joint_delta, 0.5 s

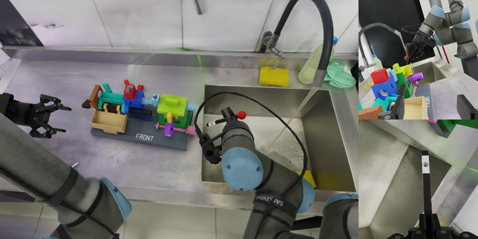R joints -22 -86 -149 -18 44 -58, 431 -104 381, 74 -5 -67, 59 51 62, 10. L joints -32 -125 -97 -135 61 194, 383 425 403, -7 -100 -2, -96 7 -27, 67. Camera 73 10 1020, 47 8 -88, 9 -100 -4

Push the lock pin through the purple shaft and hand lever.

R603592456456406495490 L500500500500500500499
